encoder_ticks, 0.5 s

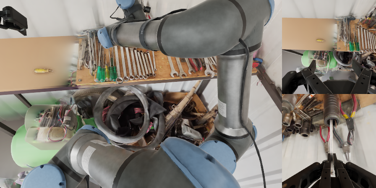R joints -60 -122 -91 -21 48 -138, 805 -144 220, 71 -36 -60, 45 89 0, 7. L joints -44 -53 -111 -85 70 40, 372 311 428, 49 0 -87, 2 -100 1, 88. Camera -60 34 757, 51 -15 -85, -16 -98 7
1365,661,1007,1806,2593,478,7,1545,1447,787,1083,2840,2501,88

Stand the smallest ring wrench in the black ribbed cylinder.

1367,643,992,1838,2591,480,0,1545,1447,787,1083,2840,2501,88
